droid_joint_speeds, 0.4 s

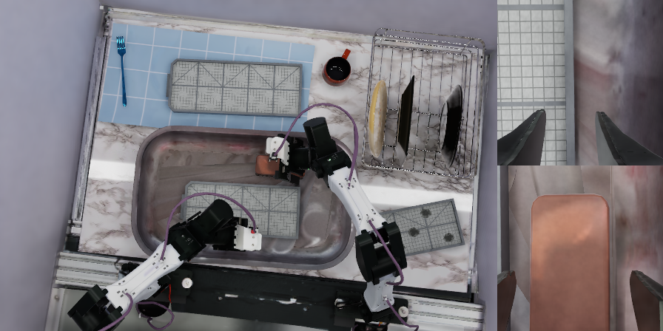R joints 28 119 87 -30 -46 -52, 362 8 73, -6 80 -60, 100 4 -4, 69. L joints -43 66 36 -25 30 35, 153 83 84, 5 -70 -71, -100 -7 0, 32. Camera 148 55 1505, 14 2 -99, 13 -99 0

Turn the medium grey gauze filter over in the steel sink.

[0.00, 0.01, 0.00, 0.00, 0.00, 0.00, 0.18, 0.00, 0.00, 0.00, 0.00, 0.00, 0.00, 0.61]
